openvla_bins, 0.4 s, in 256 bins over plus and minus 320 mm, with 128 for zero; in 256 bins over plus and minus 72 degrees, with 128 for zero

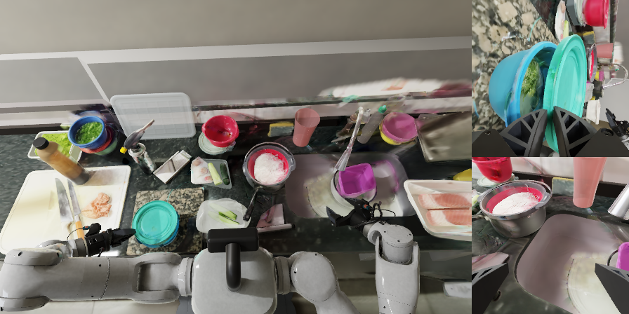R 398 190 985, -35 -33 88, 91 -34 24, 89. L -395 289 971, 76 -15 64, 40 -67 -63, 14. Camera 1136, 0 -52 -85

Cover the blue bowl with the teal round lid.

128 128 128 128 128 128 253 128 130 128 128 128 128 0
